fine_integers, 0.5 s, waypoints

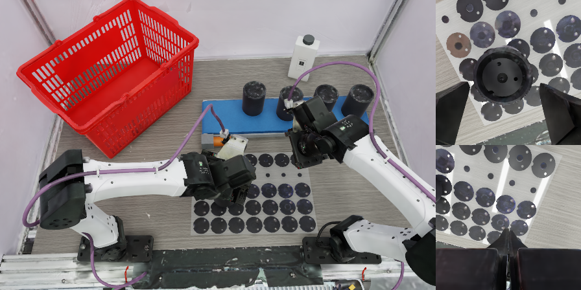R 197 -185 161, 39 17 -90, 31 -95 -4, 0. L 150 10 115, 55 -20 -81, -36 -93 -1, 87. Camera -201 4 945, 50 3 -87, 1 -100 -2
19663,-18518,16146,-29285,-4529,-6427,0,15010,994,11482,28431,-5399,9254,8656

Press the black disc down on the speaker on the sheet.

19613,-19553,16804,-29578,-5179,-6267,0,15860,525,13471,28162,-5167,10048,8700
